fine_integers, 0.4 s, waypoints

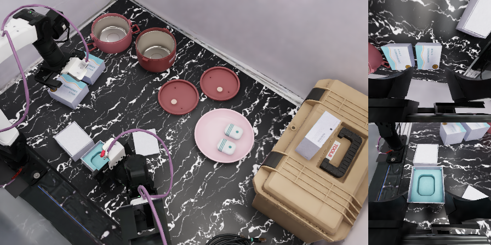R 161 59 48, -1 94 -34, 100 0 -3, 83. L 276 361 113, 5 -30 -95, -98 -19 1, 91. Camera -17 -356 1131, 37 27 -89, 63 -77 3
16070,5893,4764,-14662,-14362,-9998,8339,27567,36078,11291,22547,-18526,3479,9109

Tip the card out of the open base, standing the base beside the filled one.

15466,5532,2672,-14717,-14616,-9870,9220,27555,36075,11292,22540,-18516,3461,9220
